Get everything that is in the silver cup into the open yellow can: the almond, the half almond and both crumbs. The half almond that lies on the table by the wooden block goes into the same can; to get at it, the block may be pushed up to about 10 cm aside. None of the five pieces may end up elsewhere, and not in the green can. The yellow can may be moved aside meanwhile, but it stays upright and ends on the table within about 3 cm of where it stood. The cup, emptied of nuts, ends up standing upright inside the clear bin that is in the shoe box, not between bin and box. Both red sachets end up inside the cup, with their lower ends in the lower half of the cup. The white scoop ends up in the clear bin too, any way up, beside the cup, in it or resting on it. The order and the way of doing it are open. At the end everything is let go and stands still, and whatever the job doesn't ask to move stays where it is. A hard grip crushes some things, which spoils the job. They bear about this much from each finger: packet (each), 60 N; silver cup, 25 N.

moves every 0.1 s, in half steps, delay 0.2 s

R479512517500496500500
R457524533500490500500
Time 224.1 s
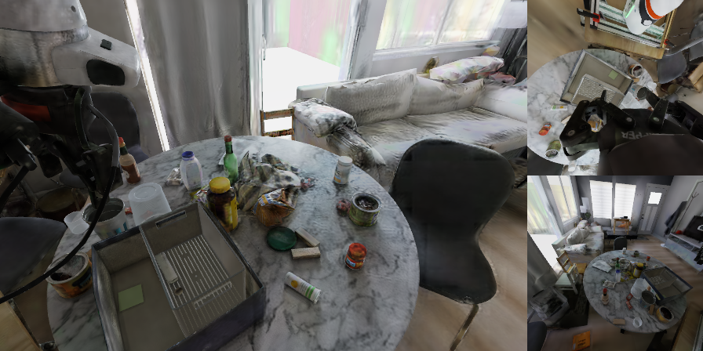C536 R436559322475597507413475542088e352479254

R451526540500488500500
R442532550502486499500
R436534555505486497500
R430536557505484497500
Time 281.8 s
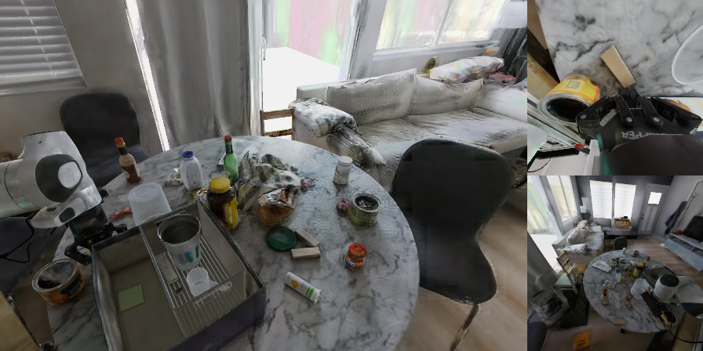C536 R405645351515596478582500558027e384483306

hold
hold
R500500500500500500472
R500498500500500500472
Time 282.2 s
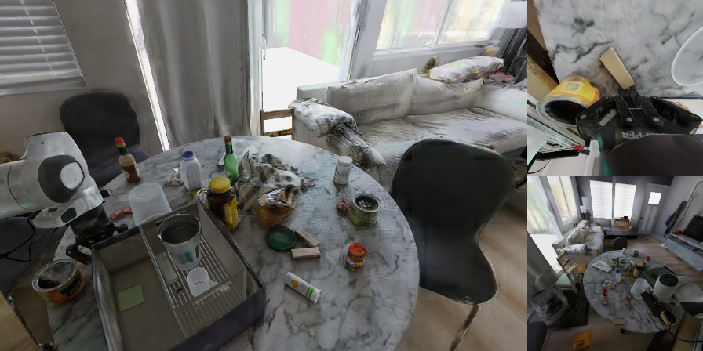C536 R405645351515596479582500557028e384483306

R498492499499500502475
R499492498499500502484
R499482498499500502485
R499472498499500502485
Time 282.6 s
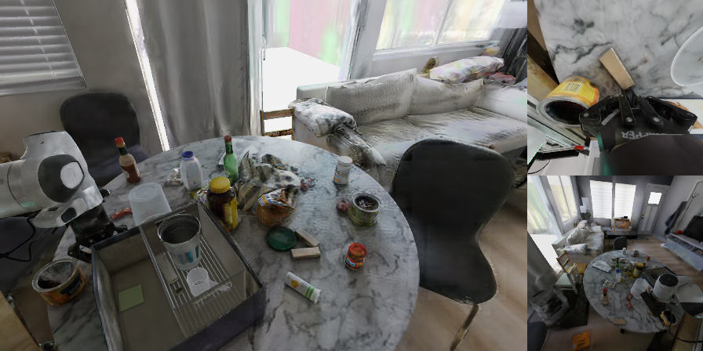C536 R405645351515597479582500557015e384483306

R498446501
R498420501
R498408493499496496490
R497408480496494493490
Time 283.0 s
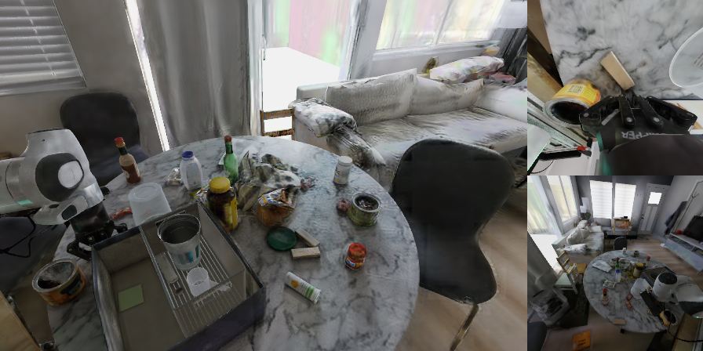C536 R403643354511597480583502556015e381482305

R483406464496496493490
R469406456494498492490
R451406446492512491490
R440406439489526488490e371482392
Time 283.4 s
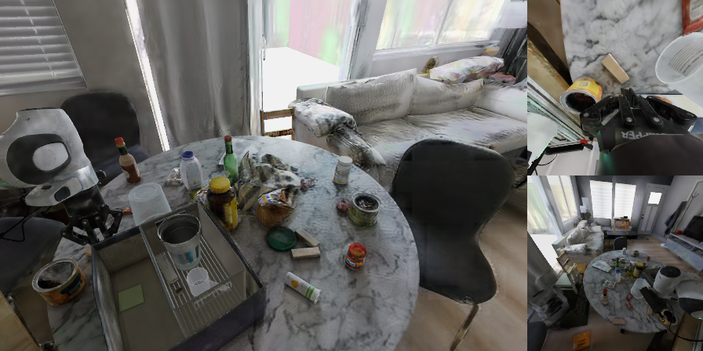C536 R401632356511597480583502555015e369478298

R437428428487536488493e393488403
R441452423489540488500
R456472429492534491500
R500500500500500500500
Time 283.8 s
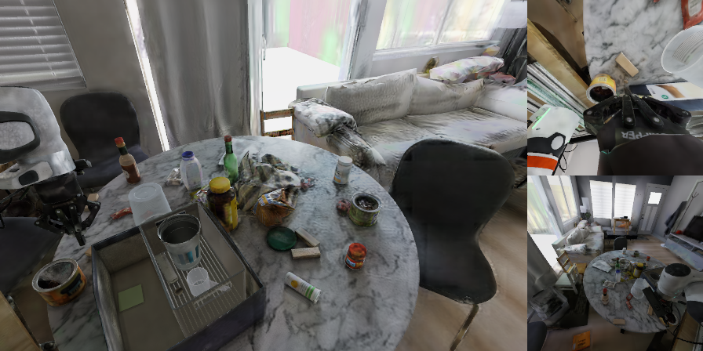C536 R391622351511596473591501542000e358475290

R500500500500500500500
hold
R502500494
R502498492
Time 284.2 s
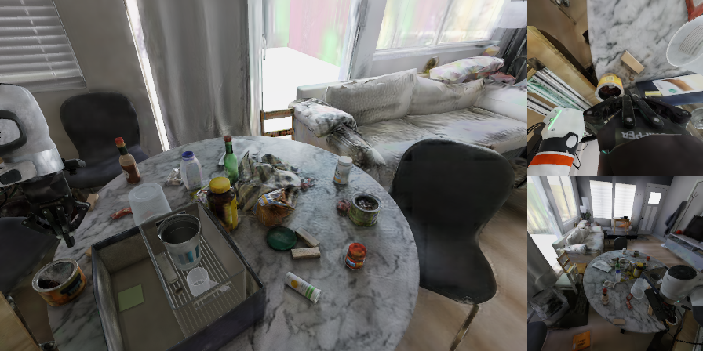C536 R389622350511596473592500539000e355475287

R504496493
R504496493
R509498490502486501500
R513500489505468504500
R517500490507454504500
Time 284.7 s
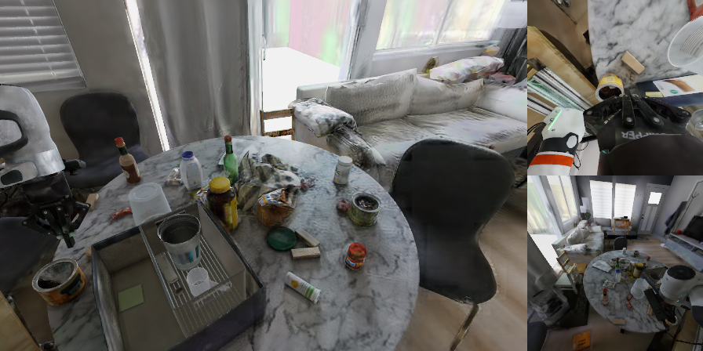C536 R389622350511596473592501539000e356475287

R521502485509446505500
R523500484510444503523
R521498485512442503523
R517496486512440503521
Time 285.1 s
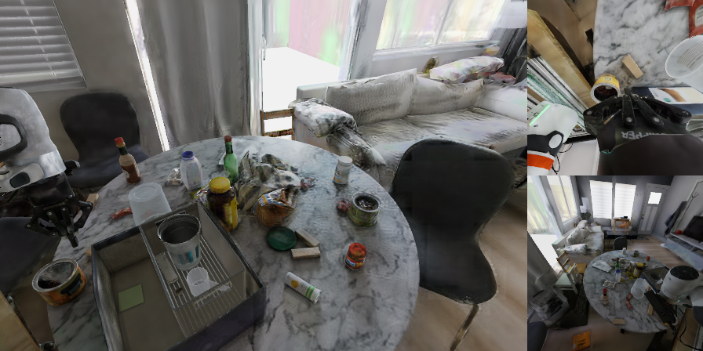C536 R391624351512597479581503559002e356475287

R514494487509440505512
R512494487509440505500
R512494489509440505500
R511496491509440507500
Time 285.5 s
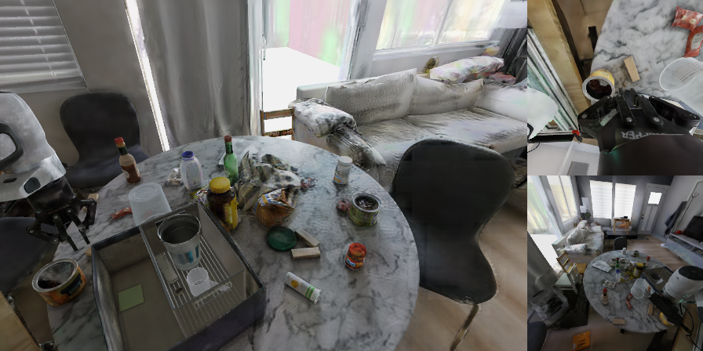C536 R393624352512599488561502579023e356475284

R509496490507440506500
R507498490506440508500
R505500491504440507500
R503502488504440509500
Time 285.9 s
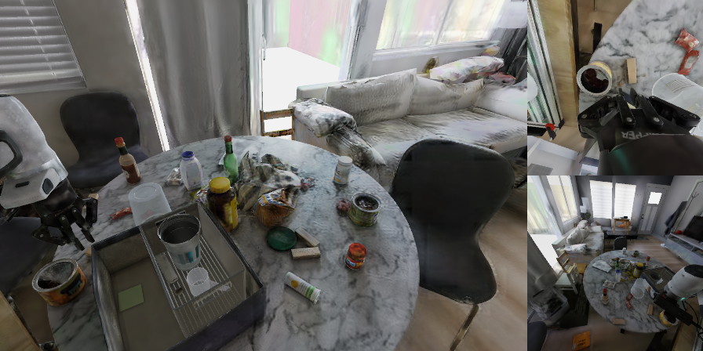C536 R396624352510599494536501593023e358475283

R501504488504440509500
R498506485504440509500
R495510482501442511500
R491510481502442509500
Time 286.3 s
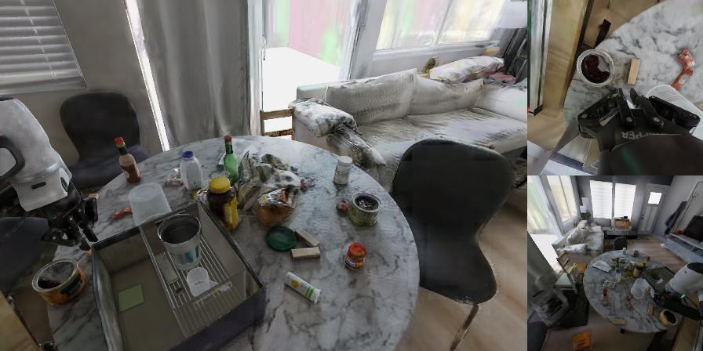C536 R398625352507600498508501600023e360475282

R489510480501442504500
R488510478501442502500
R486510475501442502500
R490508478502458501500
